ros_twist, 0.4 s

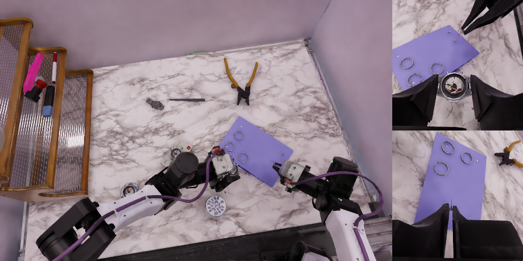R 276 -277 89, 62 67 -40, 78 -47 41, 5. L 271 -138 114, 22 -95 -23, -97 -23 2, 49. Camera 74 -24 891, 39 -1 -92, -6 -100 -1

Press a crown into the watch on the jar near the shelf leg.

right_twist: {linear: {x: 0.008, y: 0.012, z: 0.034}, angular: {x: -0.15, y: -0.31, z: 0.14}}
right_gripper: {position: 0.000}
left_twist: {linear: {x: 0.071, y: -0.057, z: 0.005}, angular: {x: -0.02, y: 0.00, z: -0.57}}
left_gripper: {position: 0.008}
